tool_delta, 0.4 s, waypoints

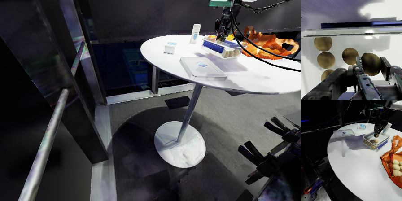R 404 151 748, 0 100 -1, -33 1 94, 35. Camera 226, 3 64 77, 100 -4 0

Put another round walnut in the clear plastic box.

R502504518498500496465
